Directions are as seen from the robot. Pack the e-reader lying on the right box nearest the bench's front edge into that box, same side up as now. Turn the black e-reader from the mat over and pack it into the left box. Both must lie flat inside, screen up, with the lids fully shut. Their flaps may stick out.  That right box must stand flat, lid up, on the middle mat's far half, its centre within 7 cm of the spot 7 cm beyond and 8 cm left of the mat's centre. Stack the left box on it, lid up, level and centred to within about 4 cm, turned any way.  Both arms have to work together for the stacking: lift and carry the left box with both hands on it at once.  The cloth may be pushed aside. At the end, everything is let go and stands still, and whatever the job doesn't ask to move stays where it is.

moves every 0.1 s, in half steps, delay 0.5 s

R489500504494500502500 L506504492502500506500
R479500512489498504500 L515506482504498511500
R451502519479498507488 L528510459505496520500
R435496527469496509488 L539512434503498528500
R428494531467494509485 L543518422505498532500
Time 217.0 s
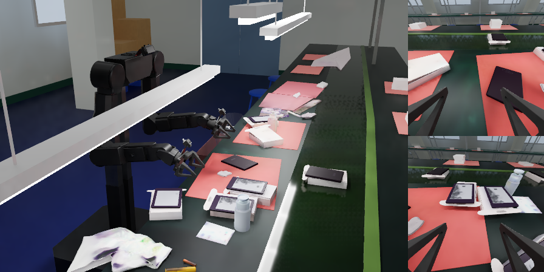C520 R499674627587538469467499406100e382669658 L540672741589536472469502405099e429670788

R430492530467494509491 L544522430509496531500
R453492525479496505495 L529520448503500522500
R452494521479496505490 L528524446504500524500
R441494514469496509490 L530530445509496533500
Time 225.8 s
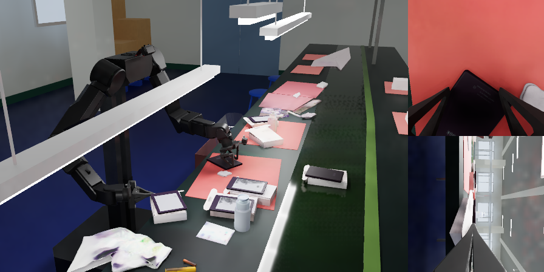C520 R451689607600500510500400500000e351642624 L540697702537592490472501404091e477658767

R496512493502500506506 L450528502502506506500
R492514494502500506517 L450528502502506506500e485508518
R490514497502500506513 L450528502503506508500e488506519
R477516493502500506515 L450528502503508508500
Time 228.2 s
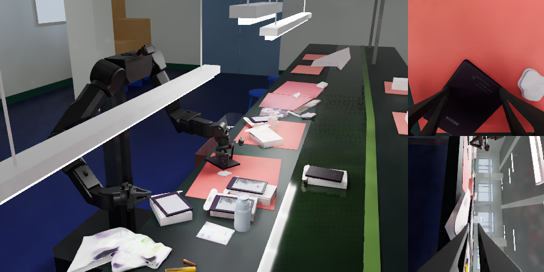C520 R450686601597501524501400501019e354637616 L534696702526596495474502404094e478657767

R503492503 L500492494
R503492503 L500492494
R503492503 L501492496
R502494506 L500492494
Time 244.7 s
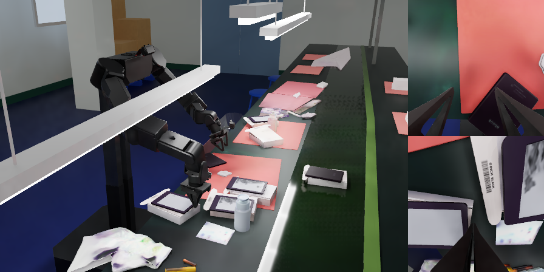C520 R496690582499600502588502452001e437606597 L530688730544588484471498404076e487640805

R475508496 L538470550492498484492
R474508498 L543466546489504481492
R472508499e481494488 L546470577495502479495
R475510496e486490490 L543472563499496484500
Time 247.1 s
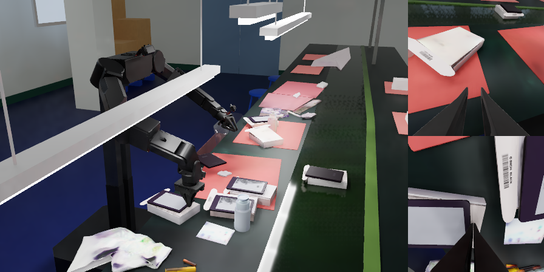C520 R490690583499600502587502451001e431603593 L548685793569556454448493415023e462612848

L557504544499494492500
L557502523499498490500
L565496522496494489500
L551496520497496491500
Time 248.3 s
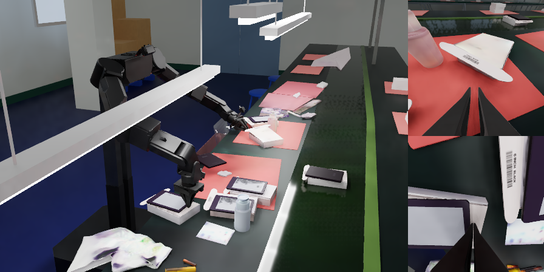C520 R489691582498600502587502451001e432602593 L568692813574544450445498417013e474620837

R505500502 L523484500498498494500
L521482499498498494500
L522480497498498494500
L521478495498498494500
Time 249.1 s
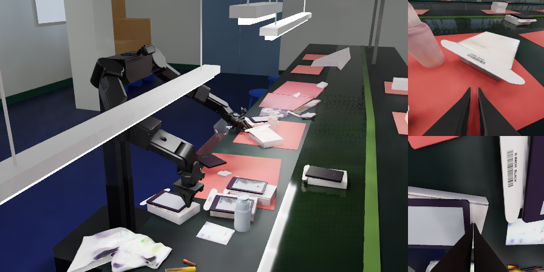C520 R489691582498600502587503451001e432601593 L570694814574544450445498417013e478622833

hold
hold
hold
hold
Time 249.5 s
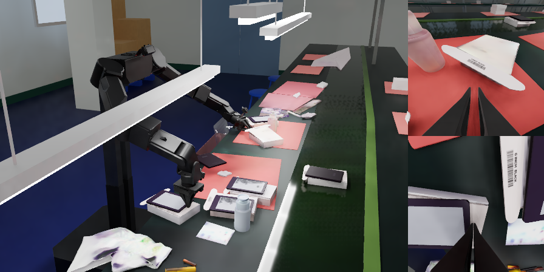C520 R489691582498600502587503451001e432600593 L573692813575543449445499417013e479622833

R502500499 L503500497500498500496
R503500497 L505502490
R505504496 L512500468499500498494
R507510496 L519500451
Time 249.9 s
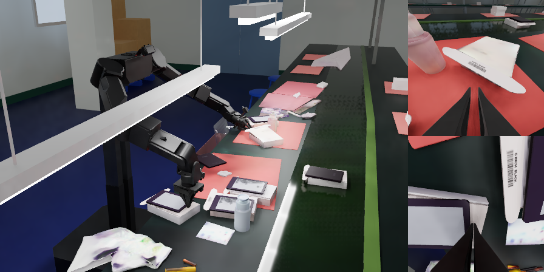C520 R489691582498600502587503451001e432600593 L573692813575542450445499417013e479622833

R506512498 L518492441496504499494
R503516497 L523476443495504498500
R504514499 L520460459496504495500
R502514499 L513452470496504495500
R501514502 L506448475496504495500
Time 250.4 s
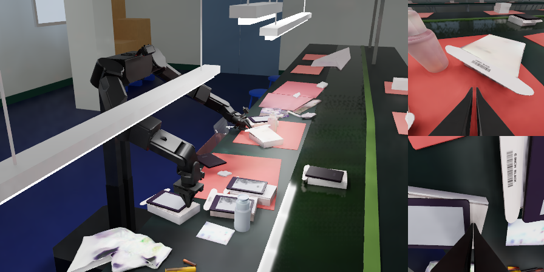C520 R489691582498600503588503452001e433600593 L574693813577544453447501415004e479622832

R499514503 L505442484499504496500
R495514504498500501505 L501444485
R490516508498500501505 L502442476
R484514510501500502509 L505436471499504496500
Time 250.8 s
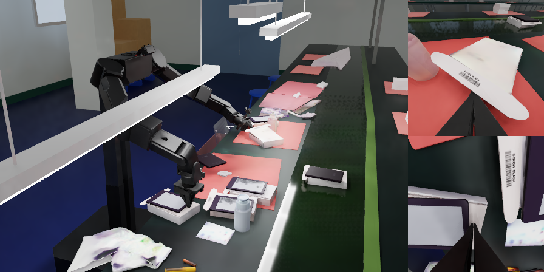C520 R490691582498600504588503452001e433600594 L577691806576544452447499415000e480623831

R479516513503502501509 L503434467499506496500
R475516515503502501514 L504434463499506496500
R474516515503500503511 L508436461
R474516515503498503514 L510438454499506496500
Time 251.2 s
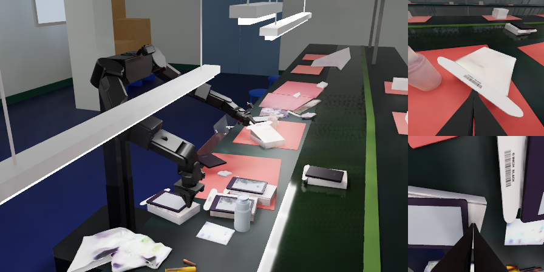C520 R490691582498600501588502452001e433600593 L579682804577543452447499415000e478620835

R474516515503498501509 L513438451499506496500
R472516518505500502513 L517434445498504494500e503502497
R470516519505500502510 L521430444496504493500e506504494
R472516516503500503514 L520438440496506495500
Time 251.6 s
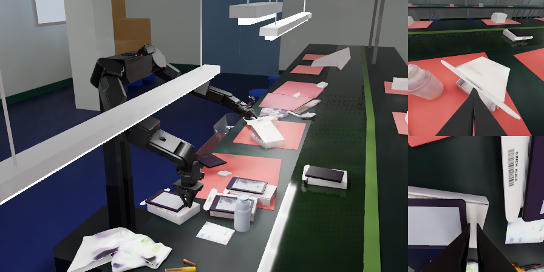C520 R489691582499600500587501451014e431600593 L581671800577543452448499415000e476617837

R469516515504498505510 L518450430497506497500
R474516511504498505514 L518454428496506495500
R475516508504500505510 L517460426497506497500
R479514505 L518466428
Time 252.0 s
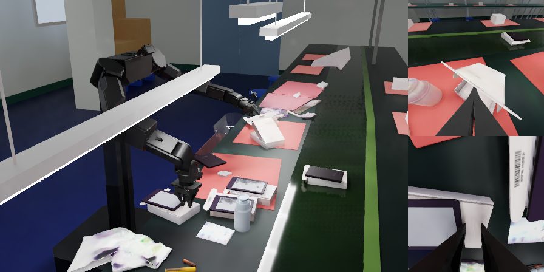C520 R487691584500600500587500451030e428600591 L583663795577544453448500415000e477616838

R480514505 L519468426499506496500
R486510503501500504478 L518476424501506497500
R493506498501500504477 L516484423501506497500
R497496497503500503472 L513490426499508498500
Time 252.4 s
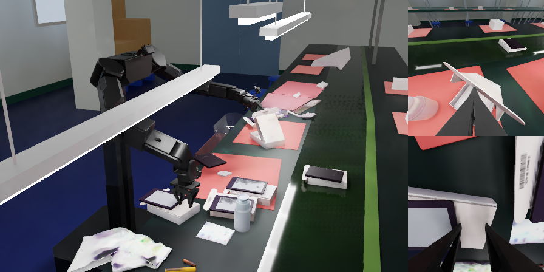C520 R486691585500600500588500452046e427601591 L588655787577543453448499415000e480617835

R504486492501502502486 L509496435500508500500
R505470490497502499494 L495508472506510504514
R509454497500502494500 L480522505509514507507
R498452501495500487500 L467544534514518510512
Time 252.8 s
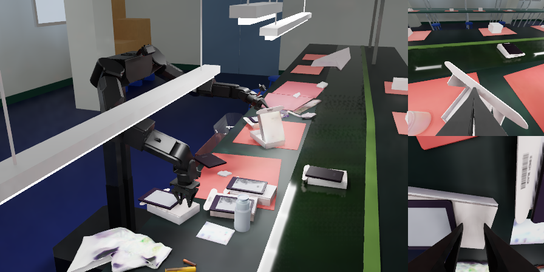C520 R485691585499600501588501452032e426601591 L593649776578542453448499414000e485619829

R484456497492500482500 L462554555517518513506
R479462505496498482500 L465554552515516512505
R472478518496496482500 L465564540515516512511
R471486525492496477500 L460578533515518514510
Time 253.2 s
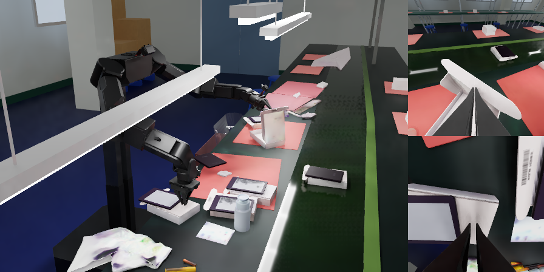C520 R485688585497600501587503452010e425599590 L593648766574542447442499418004e489619825

R462484524490496478500 L460582533517518513506
R455488522490496478506 L465580540517516513511
R460490526490496476506 L466576537517518513511
R459494533490494478500 L470574536517518513506
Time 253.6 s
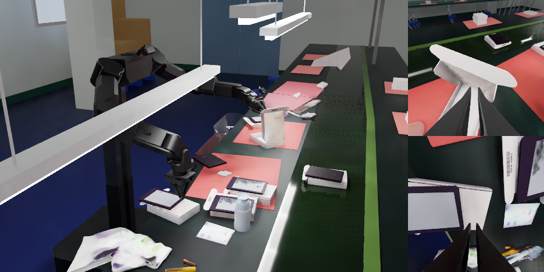C520 R483680583508600494586490451010e415595587 L587654772563550441431502428014e487615829

R455494537487494475500 L481566524515516512509e524504473
R448494539485496469500 L488570515513518513509e534508459
R435498546485494469505 L494554500505512509505
R432502547486494471505 L505530502504500505500
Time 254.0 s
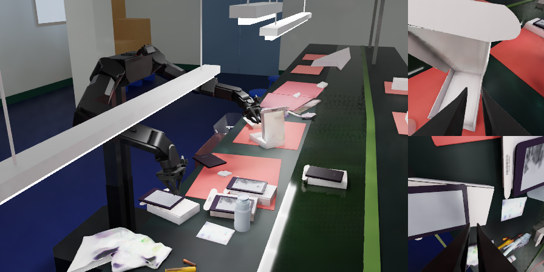C520 R477678585524596486583472452013e401593584 L579669776549561438420503440028e488615829

R431508551486496473505 L500512506
R430510549486496473500 L499506509
R430512548487496475500 L498502505
R427512540487498475500
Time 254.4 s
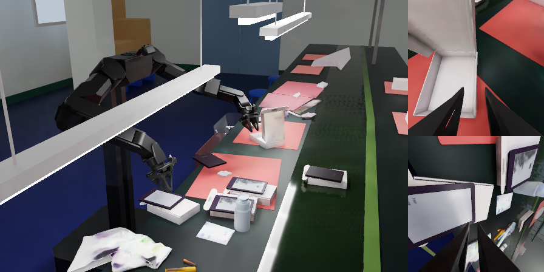C520 R470677588545585473574447457016e388590584 L574683780535570438412502452039e492615825

R431510539487498475505
R430514537485500475505
R439524532485500474500
R445542530487500475500
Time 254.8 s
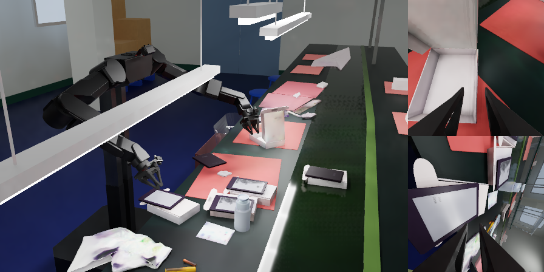C520 R459676595566566463557425468021e382589585 L575685780535571438412501452039e494616822

R453554516485500475500
R464558506485500480500
R476550498487502486500e486568526
R488538496489502487506e485556524
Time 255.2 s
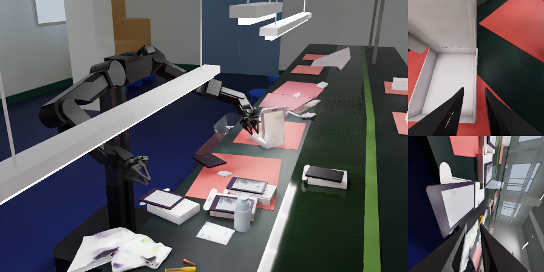C520 R447673601580542456537409480026e380595586 L574686780534571439412501452039e494616822

R495526491488502485506
R499526492489502487500
R496524493492502490500
R496520495493502492500
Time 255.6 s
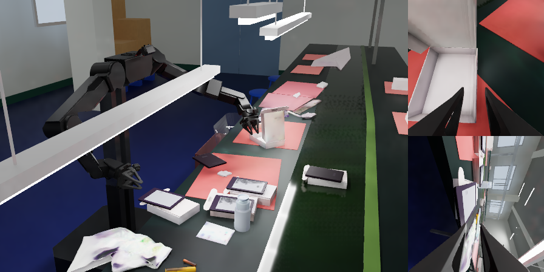C520 R440681606586523454519403488026e381611590 L574686780534571439412501452039e494616822

R497514497494502496500
R499514498496502495500
R501514497495500491500
R501518497495502491500
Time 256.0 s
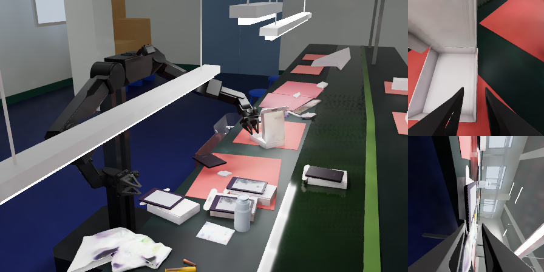C520 R438686606587511453509401494031e379620594 L574686780534571439412501452039e494615822

R499514496
R497506497
R497502497
hold
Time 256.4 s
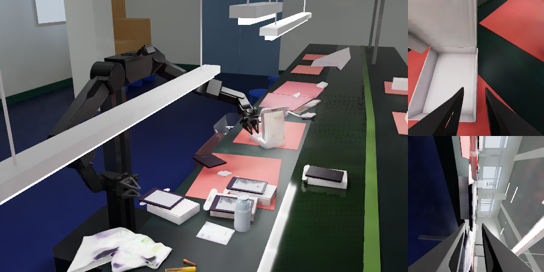C520 R438688605588505453505400497031e379623596 L574686780534571439412501452039e494615822

hold
R503502497 L504502492
R509502495 L505504484
R520500491500500500500 L504514475
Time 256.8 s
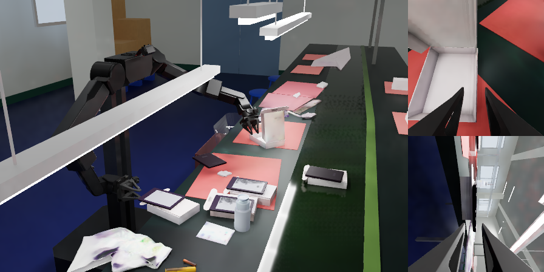C520 R438690605588503452502400499031e379627597 L574686780534571439412501452039e494615822

R531500485 L502524470
R538496481 L499538473499502503494
R535500484 L500542487499500503494
R524502490 L500540500501496504493
R519502493 L499536503
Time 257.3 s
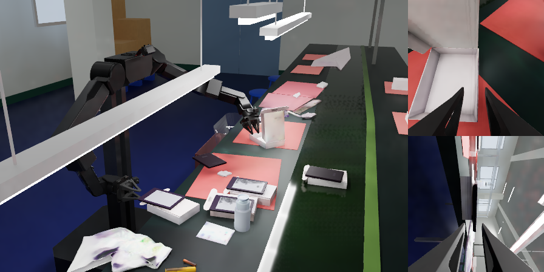C520 R439690605588503452502400499031e379627597 L575685780535571439412502452039e494615821

R512502498 L497526497
R508502499 L499518496
R507502502500498500482 L499510496498500501489
R505502502500498500482 L499508496498500501489
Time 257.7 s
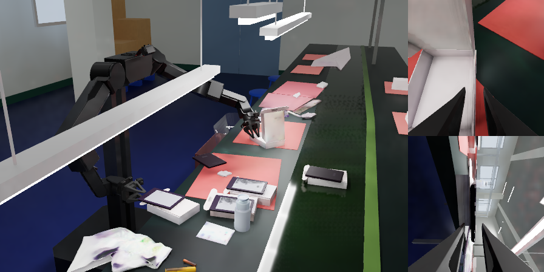C520 R444689601588502452502400500031e382626597 L576690776534571438412502453033e496617817

R504502499500500500492 L499510496501500502494
R506500498 L498510494
R504500499 L497508492
L498506494
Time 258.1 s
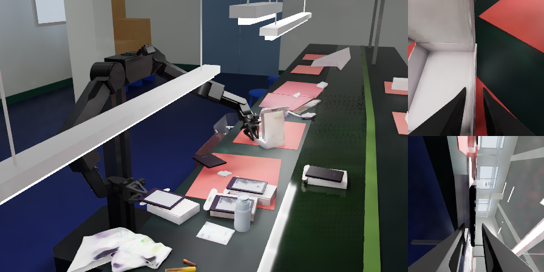C520 R446689601588502453502400500027e383626596 L575694777535571439412502452028e498618815

L497504499
R501500502500500500488 L498504501500500500487
R501500502500500500488 L499500498500500500487
R501494502500500500493 L494500494501496502489
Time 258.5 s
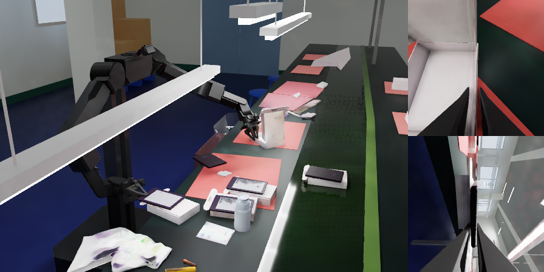C520 R446689600588502453502400500013e383626596 L576694777535571439412502452019e498618815

R500486500500500500493 L492496488497494503500
R500478500500500500493 L481492475493490504500
R502472499 L476488466494486506500
R501472496 L465486459492484507497
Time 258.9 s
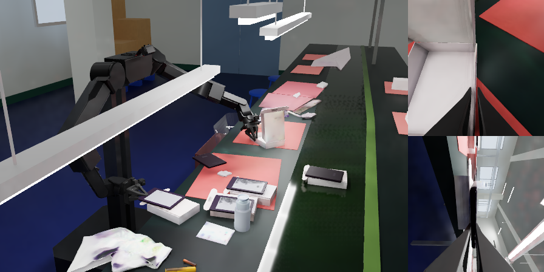C520 R446689601588502453502400500008e383626596 L576694776534571438412501452007e498618814

R501476496 L462482452490480508497
R501482496 L454484440489480506497
R501482496 L448482429487478506497
R501482496 L444482422489476506497
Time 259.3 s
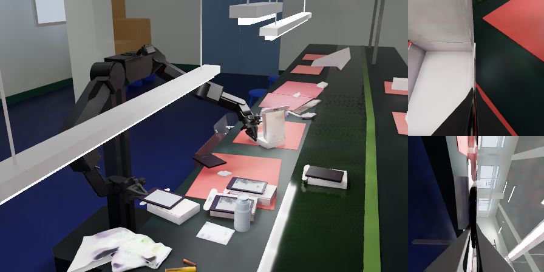C520 R446689601588503452503400499008e383626596 L575694773537572441417497445003e494621817

R501484496 L443484416491474503497
R499490496 L456486428489488499497e462548488
R499494498 L456486426491488499497e464552476
R500494500 L461490435496470499497
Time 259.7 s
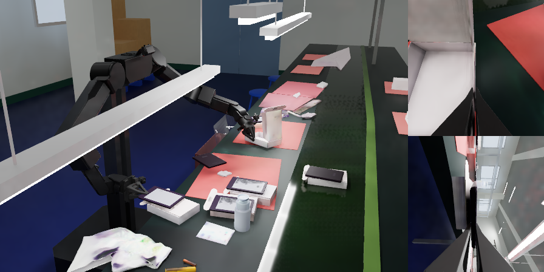C520 R446688601588503452503400499008e383624595 L571691767545572446431490428003e484629822

R499496498 L460490438493486498497
L457486430491486499497
L463490443496468499497
L463492436491486499497
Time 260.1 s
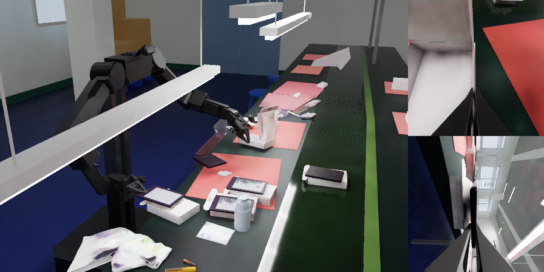C520 R446686601588503452503400499008e382623595 L564690757553572454446486417003e476637822

L461486429491486499497
L461492443498468501497
L453494425494468500497
L452494421492474501497
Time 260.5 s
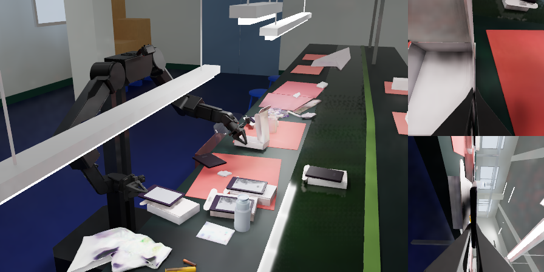C520 R446686601588503453503400499008e382623595 L559690749562572467465487407003e472646815

L464490438496476499497
L468490445495478498497
L477494459497484499497e487520443
L483500468500490500497
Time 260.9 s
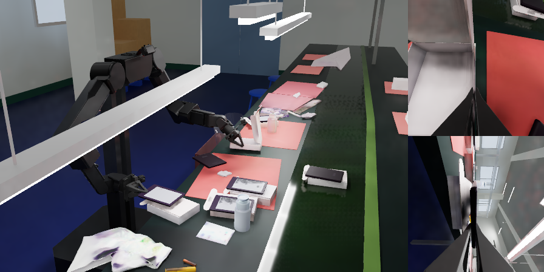C520 R446686601588502452502400499008e382623595 L553690739568571480485486402003e468655803

L494510487507494502497
L499520496513498502497
L506516498515500501497
L504516494515500501497
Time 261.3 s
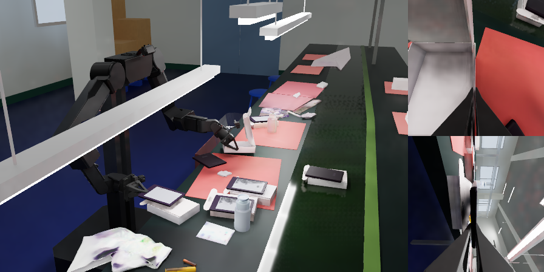C520 R446686601588502452502400499008e382623595 L546689729570570492504485401003e466662788

L504512494513500500497
L502510493509500501497
L504502499506500500514
L504498499502500499504
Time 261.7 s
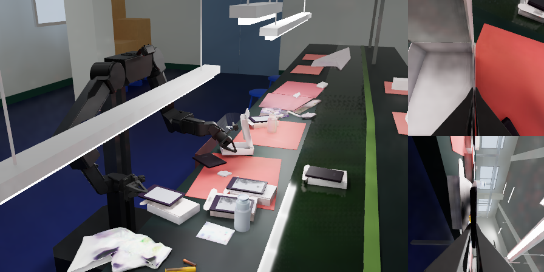C520 R446686601588502452502400499008e382623595 L544692726570571498507491401003e465663782

L504496501500500500519
L503498501500498500515
L501486502499498498522
L498474501500500500513
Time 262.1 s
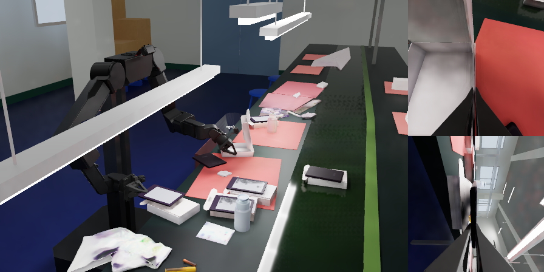C520 R446686601588502452502400499008e382623595 L544694725569572504507499400004e468662780

L497468497499502498507
L502460495
L504464501
L503470501
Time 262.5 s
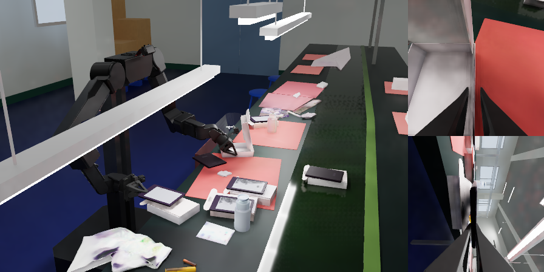C520 R446686601588502452502400499008e382623595 L544694725569572505507499400024e468662780

L501472502
L500478500
L503476501
L503474501
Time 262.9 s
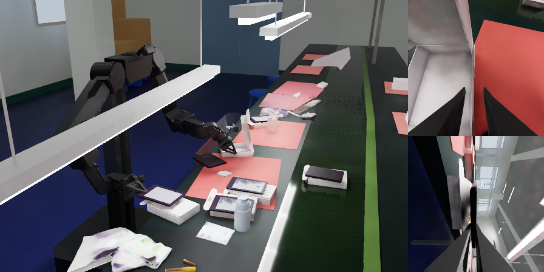C520 R446686601588502452502400499008e382623595 L543691724568573505507500400033e470661780

L503474501
L503480501
L503486501
L503488503
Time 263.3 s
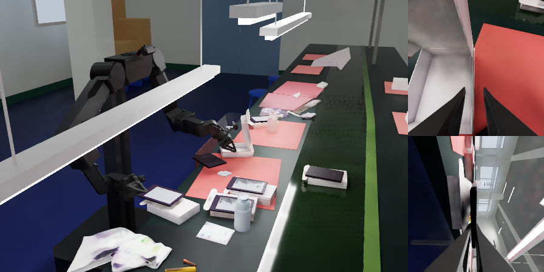C520 R446686601588502452502400499008e382623595 L542688724569573505507500400033e471661781

L501490504
L501492502
L500496500
hold
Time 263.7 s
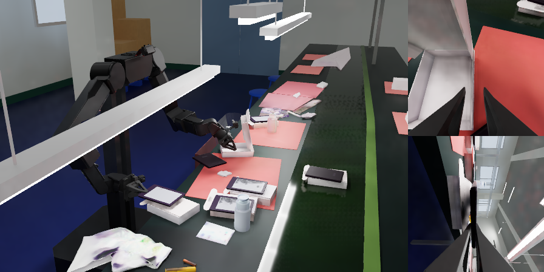C520 R446686601588502452502400499008e382623595 L542686724569572505507500400033e471660781

hold
hold
R491498510501504502493 L492494503494500500500
R481496519503506503493 L484490503487500500500
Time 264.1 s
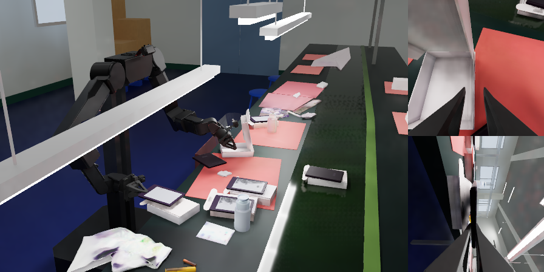C520 R446686601588502452502400499008e382623595 L543685724570572504507499400033e472660782

R464490544506508504493 L470484510478498499500
R452488557508510506493 L458486519472496499500
R461490552511508502493 L462492519477498501500
R462488549508506506493e457498511 L465492514477498500500
R456484549509506507493e447496512 L465490514472498497500
R450484551513506506493 L459492516473496501500
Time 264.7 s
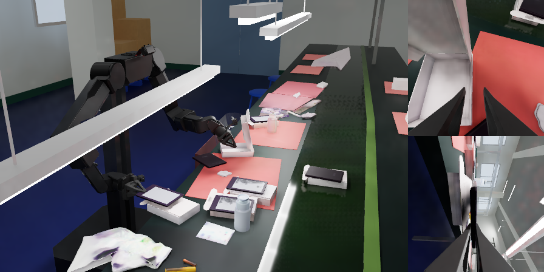C520 R443685602586503448504400500008e381622595 L542682723571570499506493400033e470660783

R452486550511502509493 L447504512472496503500
R453484548511500509493 L449502507468498498500
R456488543511498509493e453488512 L454504507474496498500
R464506538512498511493e450498519 L447510512471496502500
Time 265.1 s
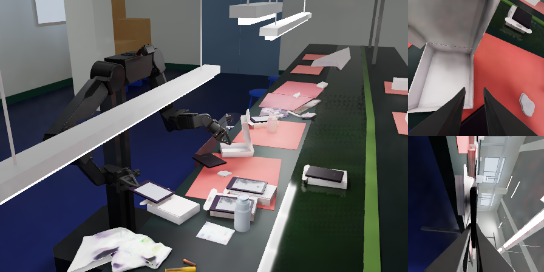C520 R435683610582509443509400497008e374622596 L535679726572568488506476403033e461664788

R466518529512504511493 L442506505462496500500
R488528521508502506493 L432508517461492498500
R501532516507502502493 L425518515461496503500
R504530511e482524521 L433514521463494502500
